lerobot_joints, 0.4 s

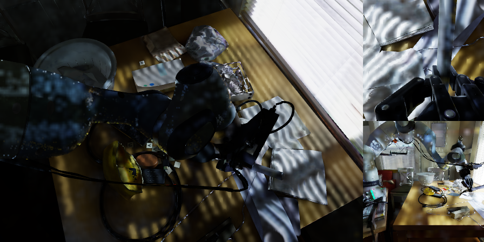R joints -6 47 -20 -88 -17 147 -101, 692 -347 103, 10 -45 -89, -99 -14 -5, 19. Camera 439 -352 749, 34 30 -89, 65 -76 -1
{"j1.pos": -6.2, "j2.pos": 47.2, "j3.pos": -20.0, "j4.pos": -87.7, "j5.pos": -16.7, "j6.pos": 147.0, "j7.pos": -101.3, "grip.pos": 22}

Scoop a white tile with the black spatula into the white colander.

{"j1.pos": -5.4, "j2.pos": 46.2, "j3.pos": -20.2, "j4.pos": -89.4, "j5.pos": -16.9, "j6.pos": 147.3, "j7.pos": -100.6, "grip.pos": 0}
